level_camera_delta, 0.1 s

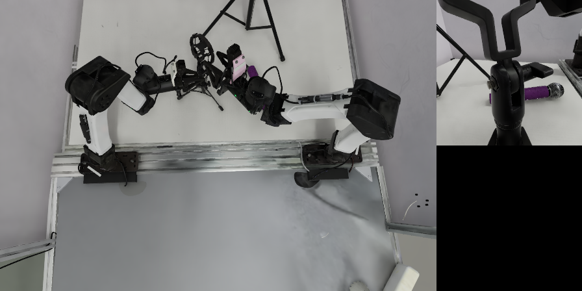R -16 714 414, -66 -4 75, -73 -21 -65, 47. L -65 856 433, 98 2 21, 21 0 -98, 17. Camera 990, 0 98 22, 100 0 0

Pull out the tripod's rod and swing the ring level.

R498502498500498499501 L500500500500500500483
